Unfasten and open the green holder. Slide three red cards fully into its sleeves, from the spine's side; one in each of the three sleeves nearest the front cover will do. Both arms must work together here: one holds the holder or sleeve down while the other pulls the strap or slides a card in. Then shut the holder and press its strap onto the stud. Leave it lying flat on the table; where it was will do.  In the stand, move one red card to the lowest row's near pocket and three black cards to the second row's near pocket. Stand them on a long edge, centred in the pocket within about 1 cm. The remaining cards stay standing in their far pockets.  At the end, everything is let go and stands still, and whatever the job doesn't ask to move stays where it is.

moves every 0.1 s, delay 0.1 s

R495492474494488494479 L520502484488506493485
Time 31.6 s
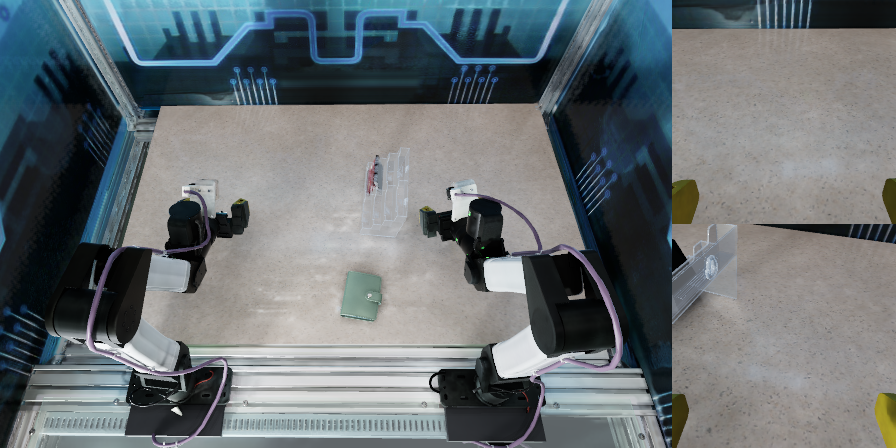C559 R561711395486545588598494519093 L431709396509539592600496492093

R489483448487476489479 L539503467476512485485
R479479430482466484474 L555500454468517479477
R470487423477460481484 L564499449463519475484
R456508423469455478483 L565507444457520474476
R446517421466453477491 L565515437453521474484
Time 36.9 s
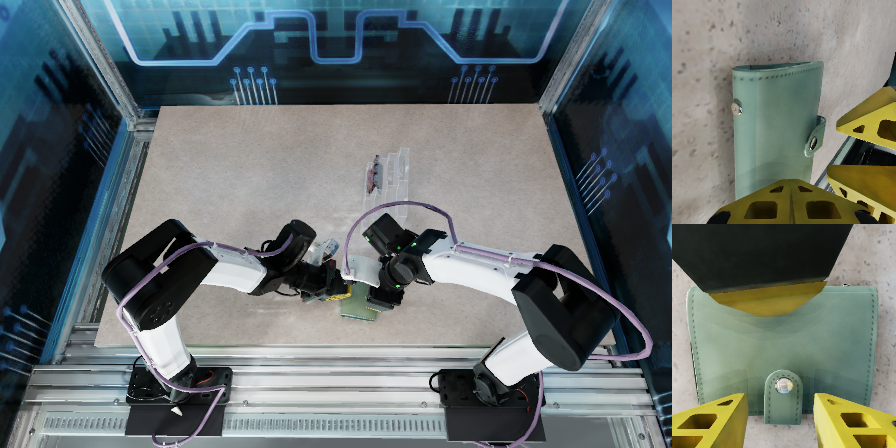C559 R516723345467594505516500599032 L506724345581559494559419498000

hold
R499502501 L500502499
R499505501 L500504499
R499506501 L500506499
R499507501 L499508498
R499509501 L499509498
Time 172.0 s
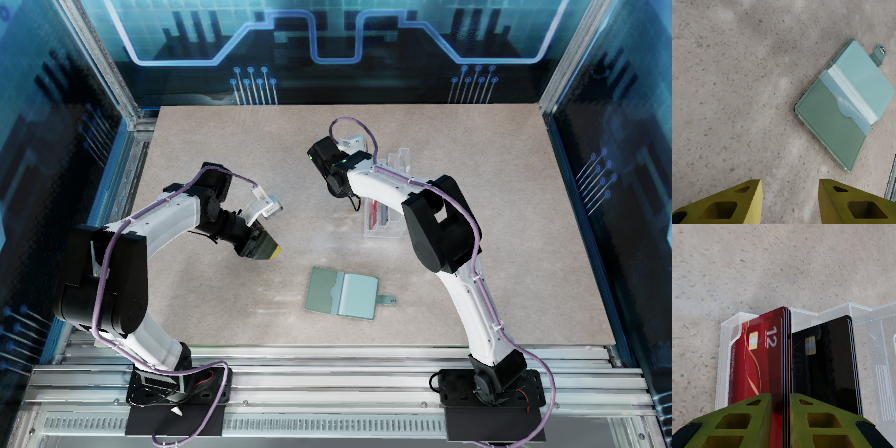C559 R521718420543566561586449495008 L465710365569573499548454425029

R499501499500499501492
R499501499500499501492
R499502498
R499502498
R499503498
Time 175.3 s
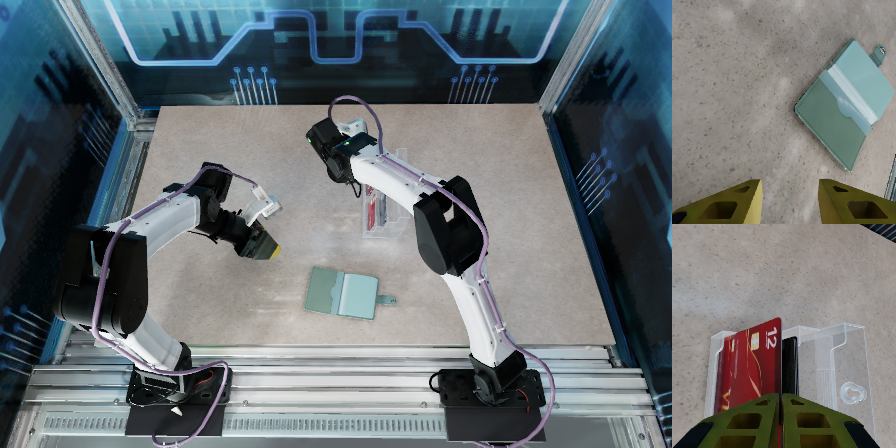C559 R520704420540568561587451497001 L465710365569573500548454425029

R502504500
R502505500
R501506499
R501506499
R501506499
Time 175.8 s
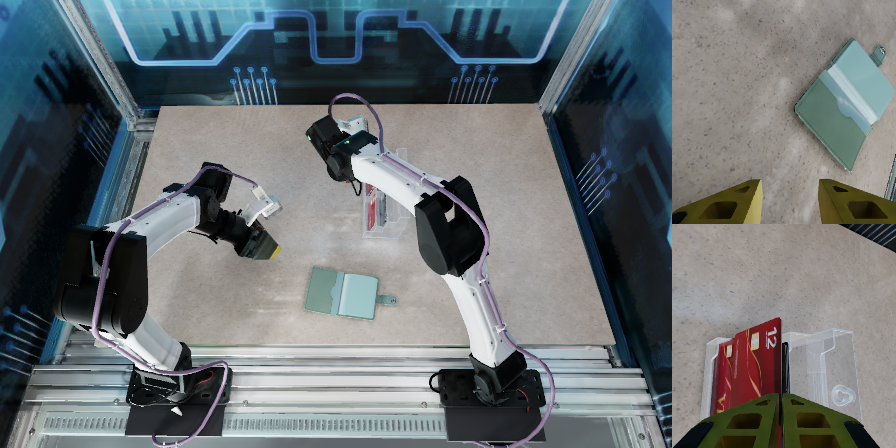C559 R521703421541566562587450496001 L465710365569573500548454425029

R501506499
R501506499
R500505499
R500504500
R500503500
R499503500
R499502501
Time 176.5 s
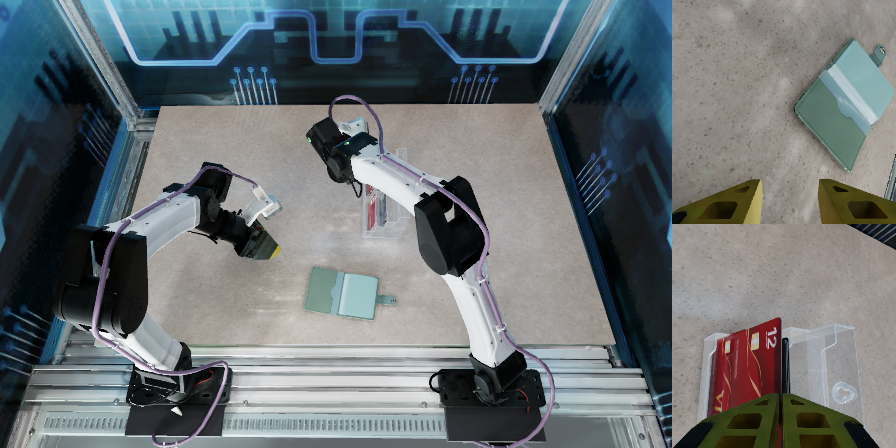C559 R521704420542567562586449496001 L465710365569573500548454425029

R499501501
R499501501
R490500499 L497503504505496503509
R481498497 L494505508509492506509
R474501493499494506500 L491508511513488508519
R469508487497487511500 L489506516517485510515
R466517480495479518500 L489505521519485510521
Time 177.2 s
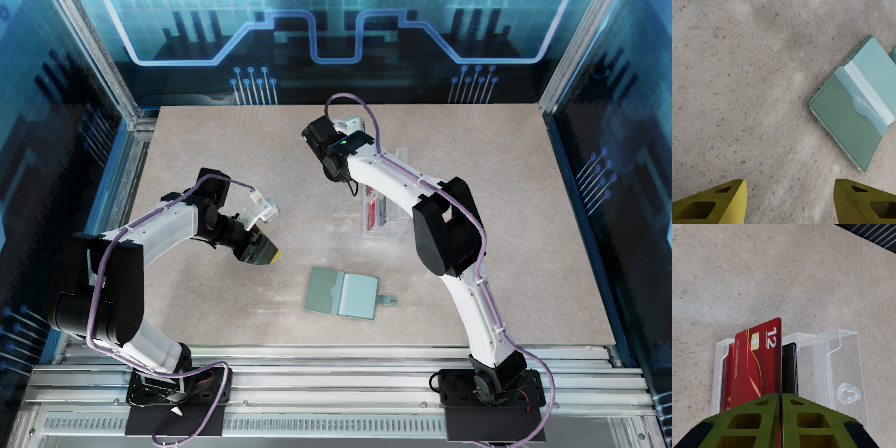C559 R518704419540567563587451497001 L464712365565575508554460426048

R461510480496474525500 L488504524520484511514
R451495487499471532500 L487504526521483511521
R443489493500470536500 L487503527521483511515
R439493495497468535500 L487501527522482510522
R439498493493467532500 L486499529523482510514
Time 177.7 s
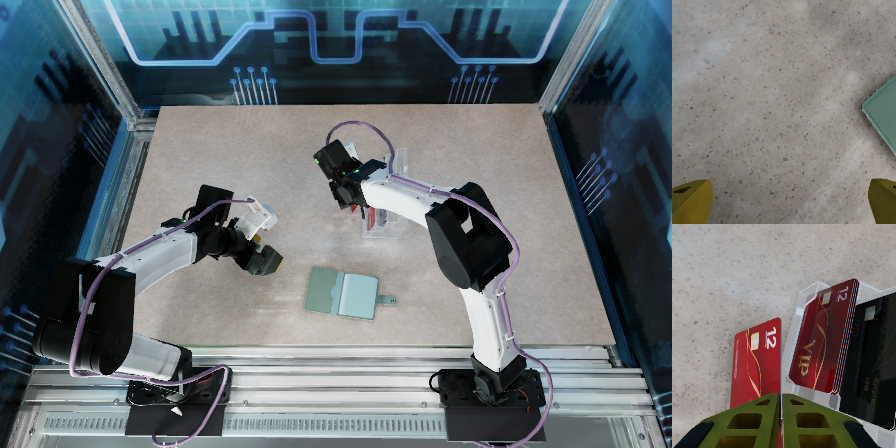C559 R509714409506580560593473526001 L460717368552580530569481430082

R440500492490467531500 L489495526519486507507
R441501489489466530500 L492491523515489504500
R440505485488465529500 L495488520512492502500
R440511482486464528500 L496490515509495501500
R447516484487469524500 L497491511507496500500
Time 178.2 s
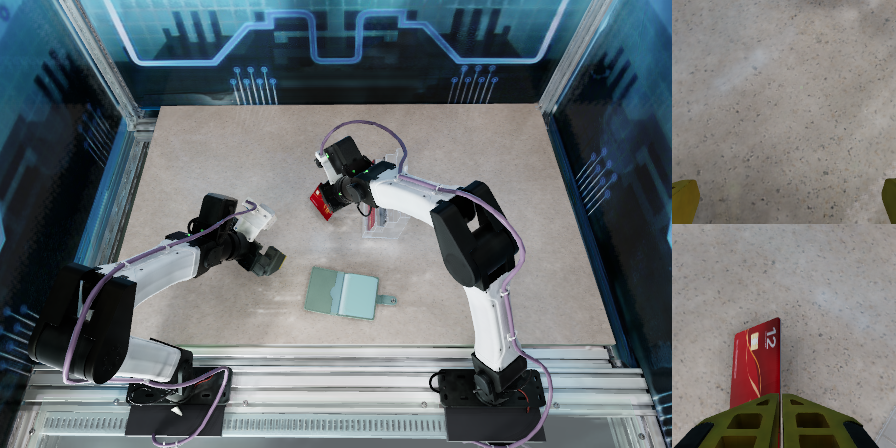C559 R493717405463582544582507557000 L458718372542579545577495436093

R454513488490474522500 L498492509507496500500
R466507494494482518500 L498493508506497500500
R474506498497487515500 L499495505504498500500
R480502500499491511500 L500497504
R484497503501493509500
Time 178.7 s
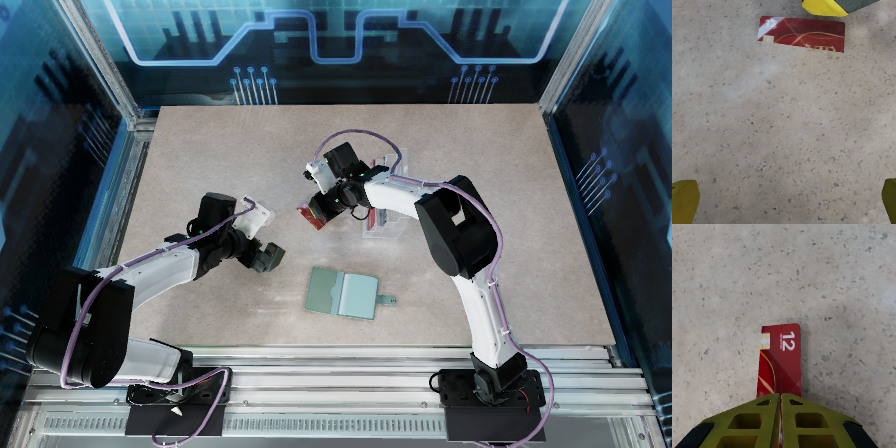C559 R483726400444579524567526570000 L457716375541576551578499438093

R487495503501494508500
R500500500500500500500 L500500500
R500500500
hold
R498499498
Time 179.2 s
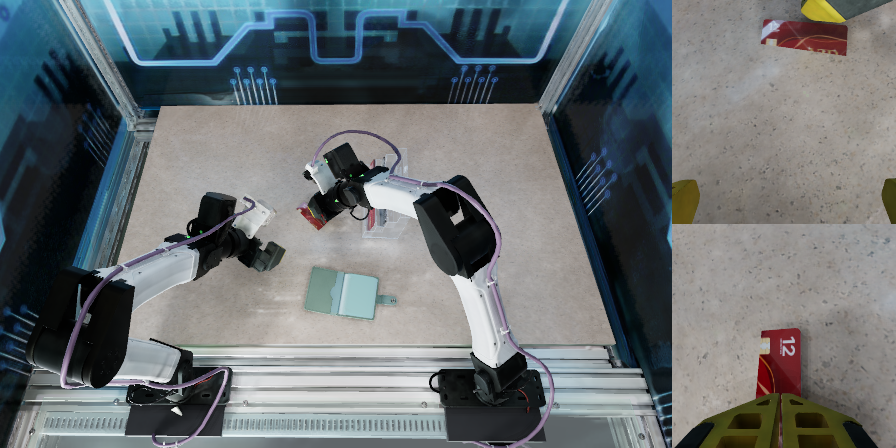C559 R483726401444579525567526570000 L457716375541576551579499438093

R497499497499498502500
R496499496498498502500
R497483491499498502514
R498467486499498502511
R505457472502494504519
R510448460506490507510
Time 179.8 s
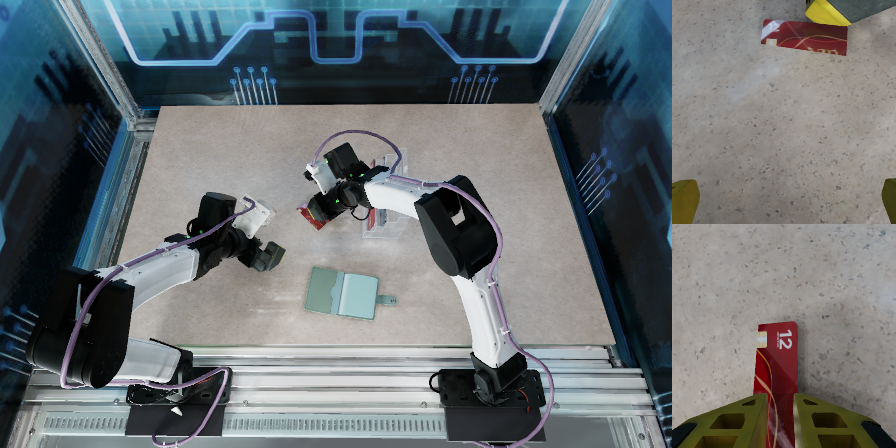C559 R484725400445580524567525570013 L457716375541576551579499438093

R515448444510484509517
R515451439515479512512
R513460441518477513515 L509503508500501500500
R511465447520476515509 L517505516500503500500
R511476455519477515505 L524507524500504500500
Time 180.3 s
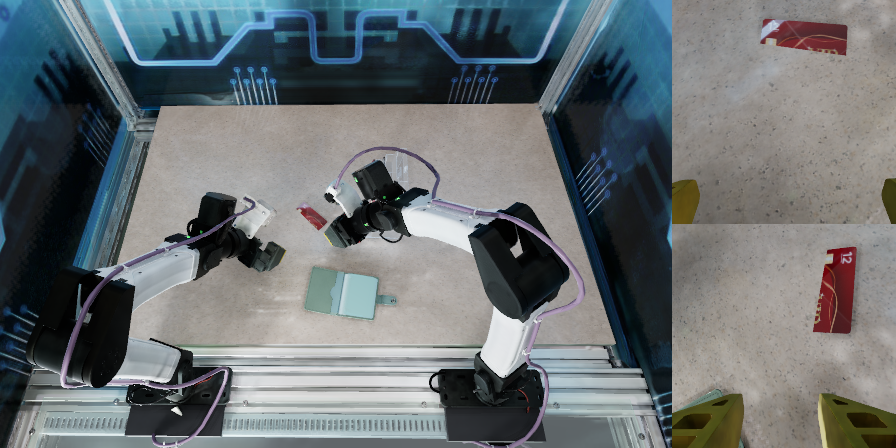C559 R496712376438575521555523581038 L458717375541576550578499438093

R515485458518479514500 L528504530502505500500
R518494462517481513500 L529501533503505499500
R521499466517482513500 L529501533504505499500
R520500470517482513500 L528504532503505499500
R519501471517482513500 L528505530503505499500
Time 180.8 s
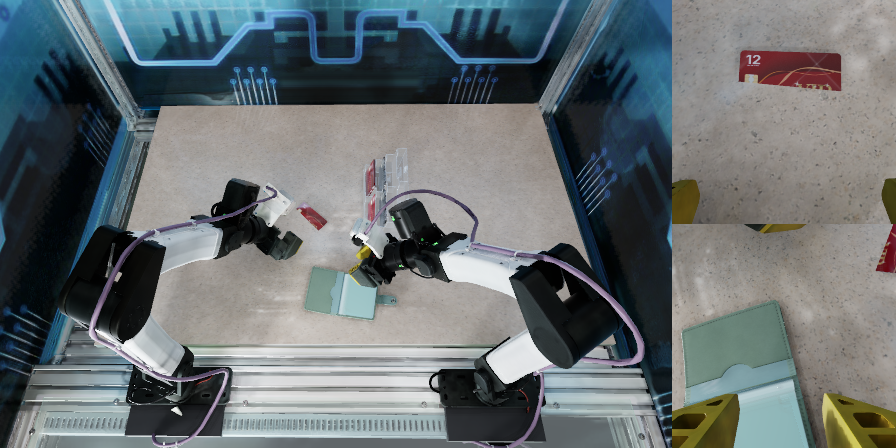C559 R508716357428568516536516592041 L467720384544577546574498433093

R518501471518482514500 L520503522502504500500
R519502469518481514500 L513501513502503500500
R508494480515484512500 L507500507
R498487492513488510500 L505502505
R491482500511491509500 L505502505
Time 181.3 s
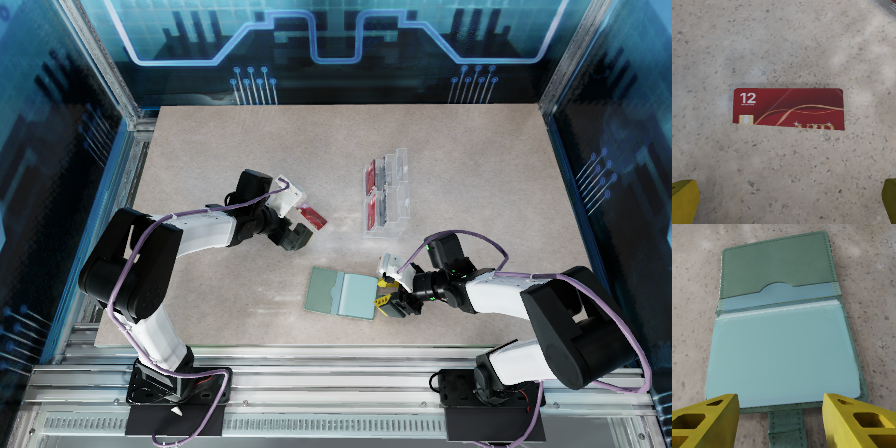C559 R519723345422561512522509597041 L472721390545577546572499431093

R492484501508493508500 L505502505
R493487500506495506500 L504501504
R494488499505496506500 L503500503
R496490500504497505500 L502499502
R497494499502498503500 L501499502
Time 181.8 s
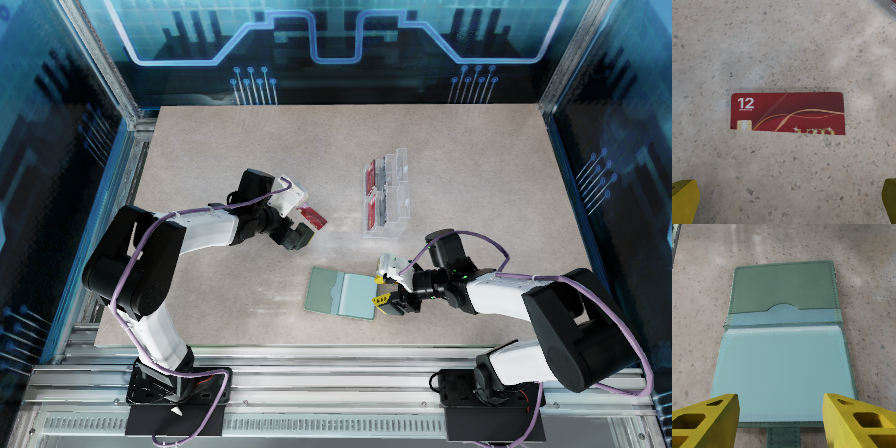C559 R517720345418556512516503599041 L473722390545577546571499430093

R499498499
hold
hold
hold
L504505503
L508509506
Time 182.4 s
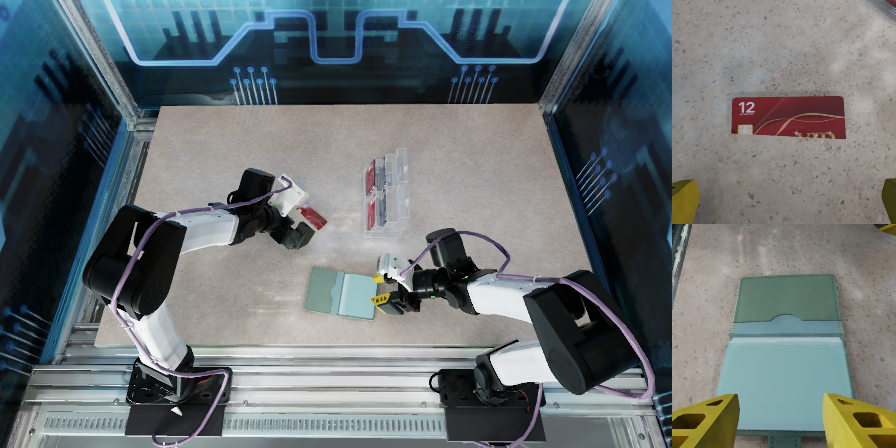C559 R516719345416554511514502599041 L473722391546576546571500430093

L510511508
L509508508
L505504507
L503503506
L501506503
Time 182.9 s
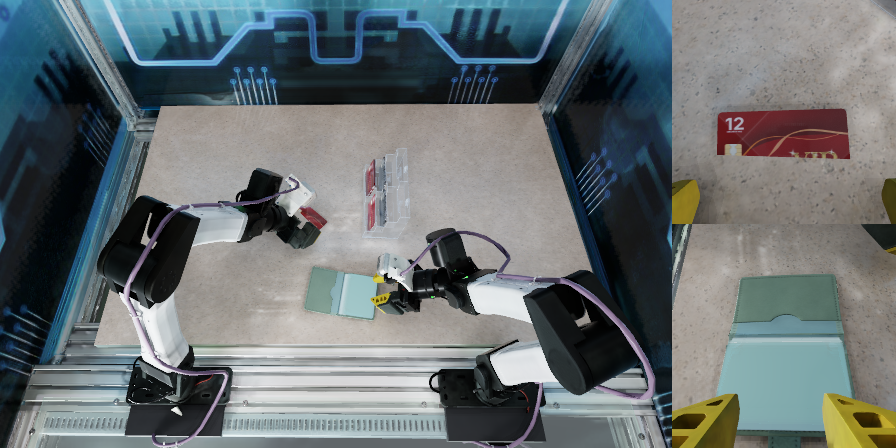C559 R516719345416554511514502599041 L477725393546576545570500428093

L500509502
L500510501
L500509501
L499506500
L498504499
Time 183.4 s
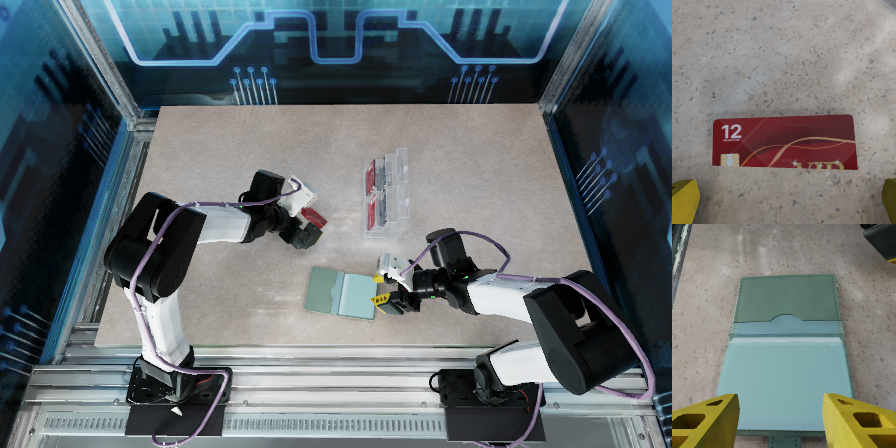C559 R516719345416554511514502599041 L478728394547576545570500428093

L498503499
L498503498
L498503498
L498503497
L498503497
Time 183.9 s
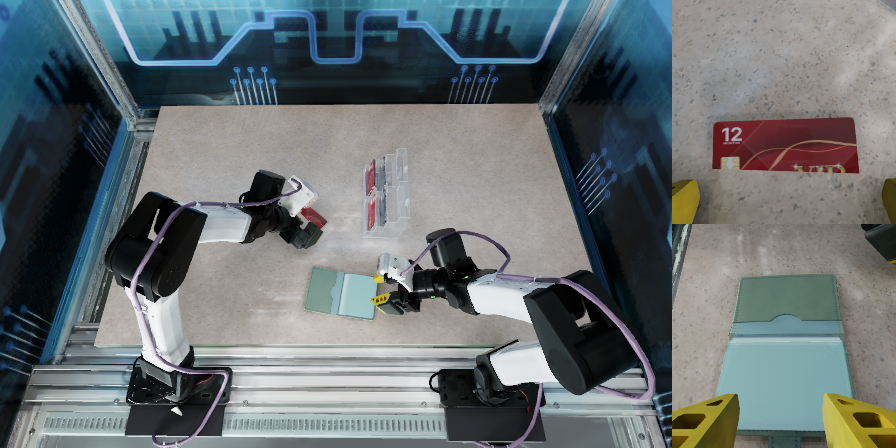C559 R516719345416554511514502599041 L478728395547576546570500429093

L498503497
L498503497
L498503497
L498503497
L498503497
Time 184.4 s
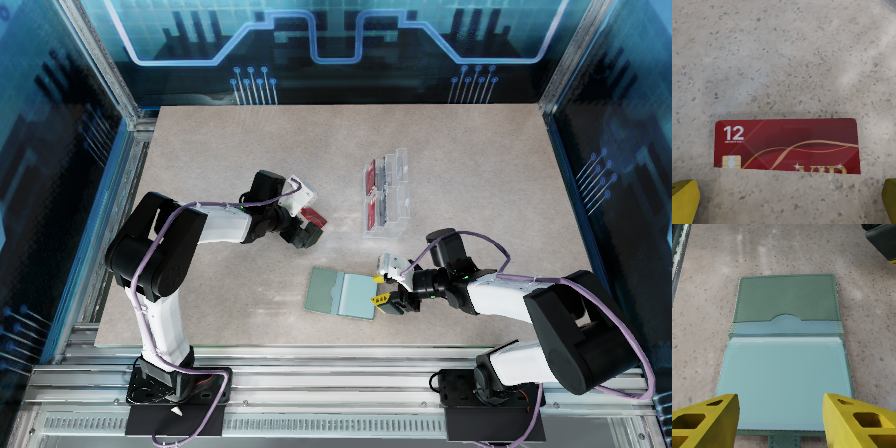C559 R516719345416554511514502599041 L478728395546576546571500430093

L499502498
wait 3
L499503499
L498506499
L499506499
L499507500
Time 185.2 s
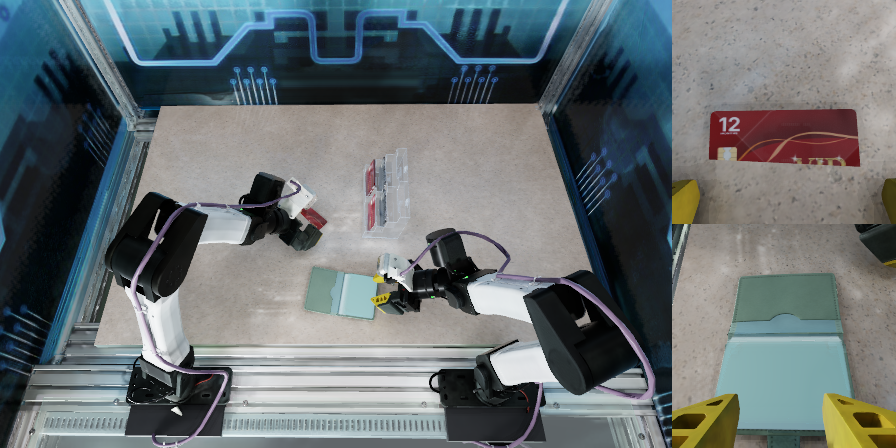C559 R516719345417554511515502599041 L477729394546576546571499430093

L500507501
L500505501
L499505500
L499505499
L498505499
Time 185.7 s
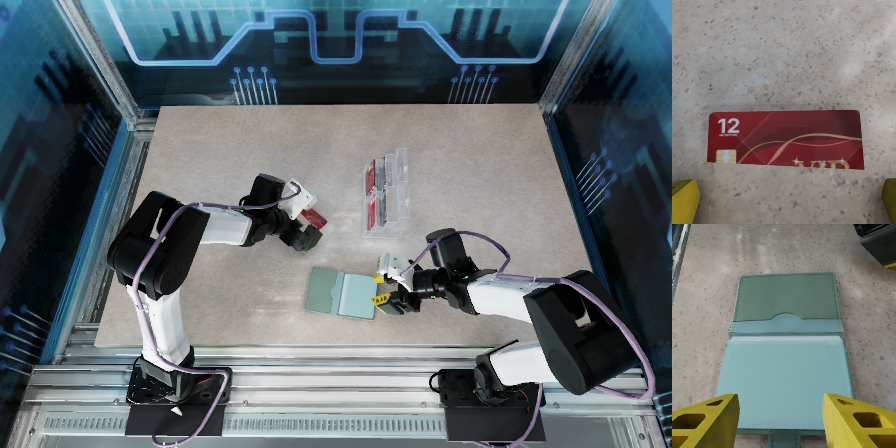C559 R517719345417554511515502599041 L478730394546576546571500430093

L498505499
L499505499
L499505498
L499505498
L498505498
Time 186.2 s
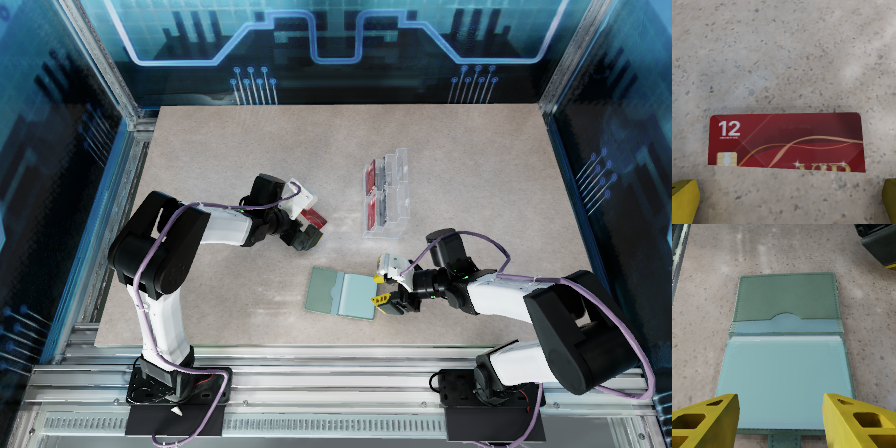C559 R517719345417554511515502599041 L478730394547575547571500430093

L498505497498499500500
L498505497
L499505497
L498505497
L498505496
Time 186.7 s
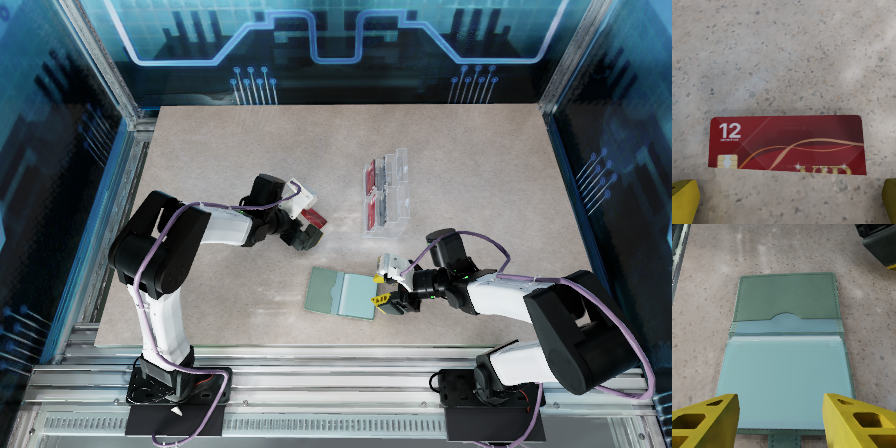C559 R517719345417554511515502599041 L478730395547575547571500430093

L498505496
L498505496
L498505496
L498505496
L498505496
L498505496497500500495
L498505496497500500495
L498505496497500501495
L499505496497500501495
L499505495497500501495
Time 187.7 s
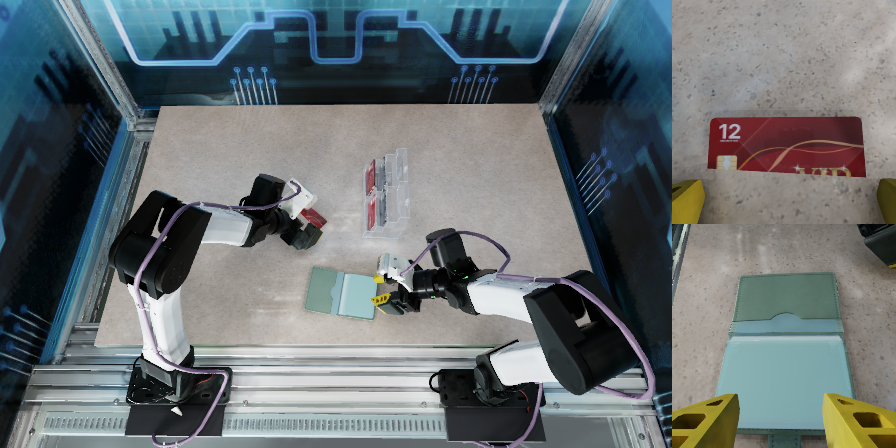C559 R517719345417554511515502599041 L478730395547574548571500430087

L498505495497500501495
L498505496497500501495
L498505496497500501495
L498505495497500501508
L498505495
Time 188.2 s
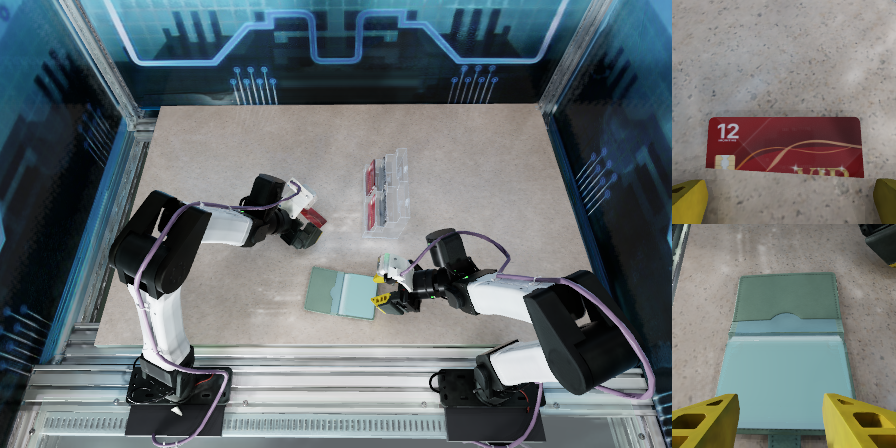C559 R517719345417554511515502599041 L478730395547574548571500430084

L498505495
L498505495
L498505495
L498505495
L499505495
L499505495
L498505495
R495503501 L498500497
R491506502500499500500 L499494498
R487508503 L500488499
R484510504501498501500 L500482501
R487505506 L501473499
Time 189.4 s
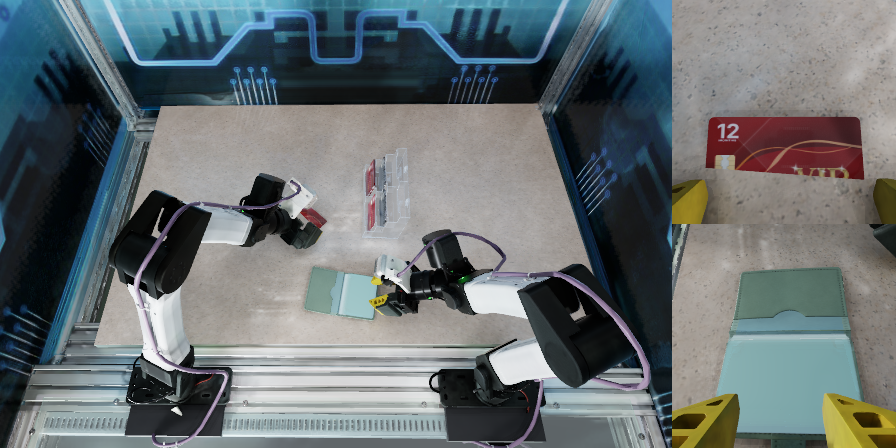C559 R515721344417555509514503599041 L478730395547575547571500430084

R491500507503500502500 L501464498
R493497508503501502500 L503461485500511500500
R494497506 L507459475503521499500
R494502505 L513459466506532497500
R495505504 L516459459508539495500
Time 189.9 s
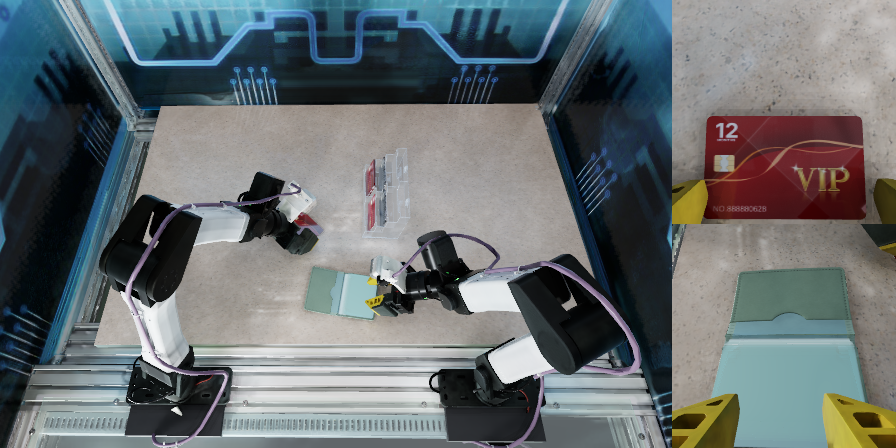C559 R513722345417555510513503599041 L476728387546582536566496425084

R496508503 L517462453508543494500
R497509503 L518464451507545493500
R497509502 L519465448507546492500
R497509501 L519466445507546492500
R498506501 L519469447508542492500
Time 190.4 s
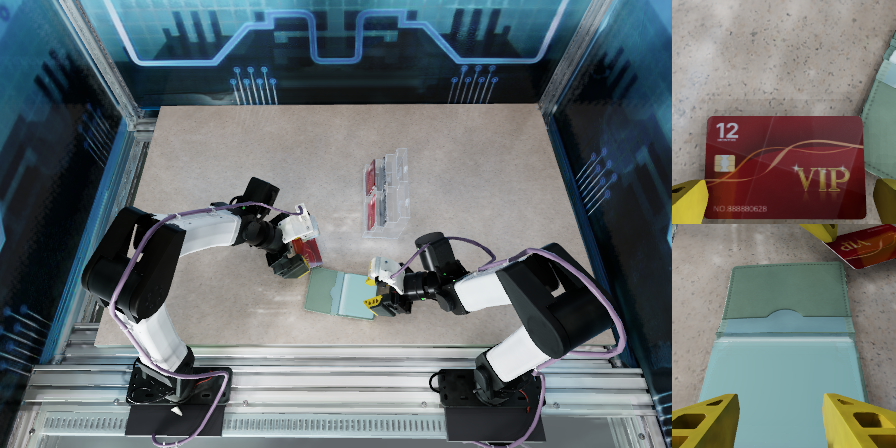C559 R513725346417554510514502599041 L478725371556582512530493405084

R499506499 L520472449507539491500
R500506498 L519481457507527491500
R500505498 L519488464506517491500
R500505498 L516485479507510490500
R500506498 L517477497509506489500
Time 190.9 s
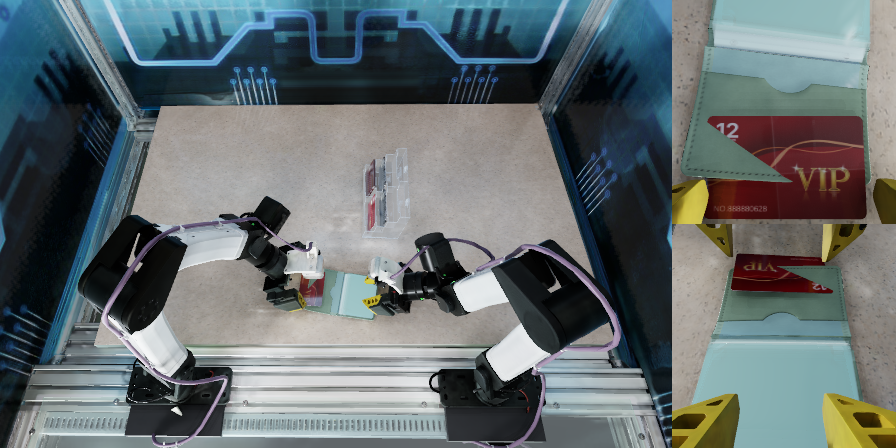C559 R512725347416553511513500599041 L481728348555583486491489401083

R500505498 L517471511510503488500
R500505497 L517471512510503488508
R501504497 L515471511509503489500
R500500500500500500500 L500500500500500500500
L500500500500500500508
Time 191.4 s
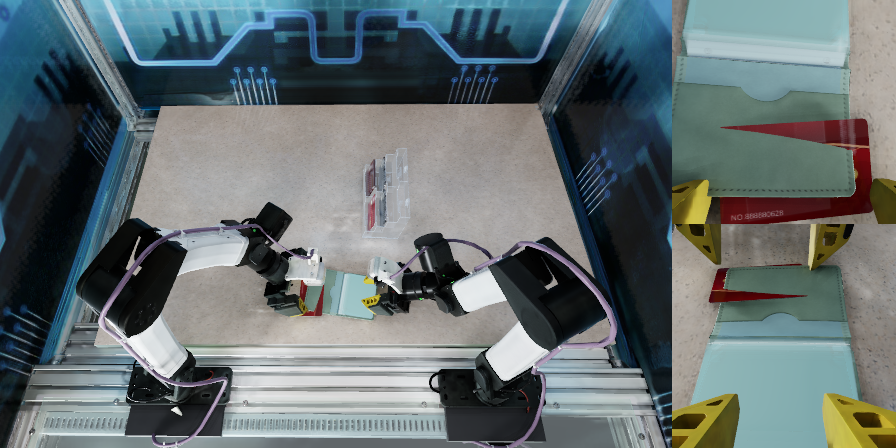C559 R512725347415552511513500599041 L482728347556582486489491401081

L499503499
L499503499
L499503499
L499503499
L499498499499500501514
L499493499499500501511
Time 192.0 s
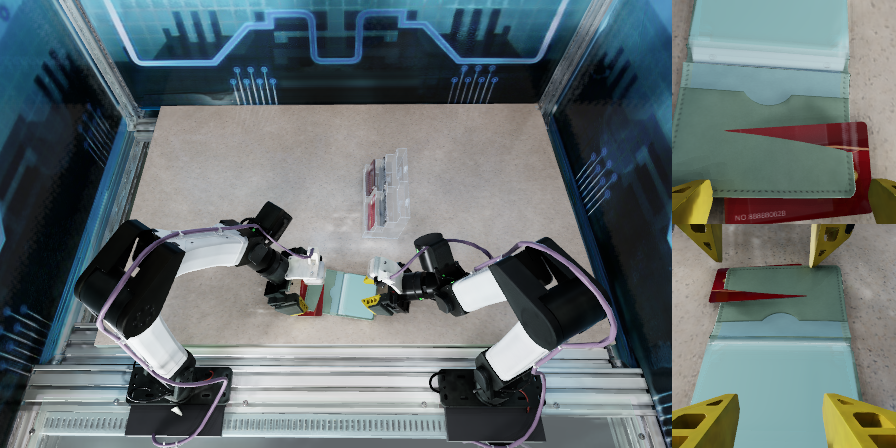C559 R512725347416552511513500599041 L482727347556582487489492401079

L496492498501498498508
L495491497503497495500
L493492495505496492500
L495490499506494489500
L499488504507494488500
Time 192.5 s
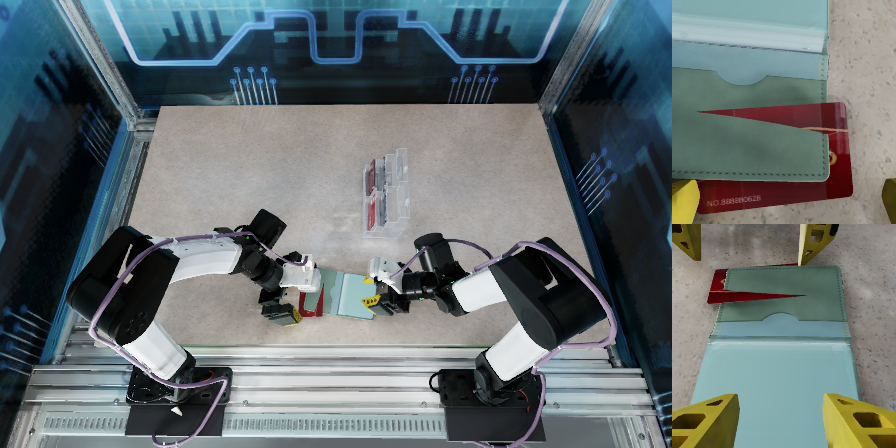C559 R512725347416552511513500599041 L479728343556582486490491401093

L504486508506496490500
L507485510505498492500
L508488510505499493500
L506492508504499494500
L506495507503499495500
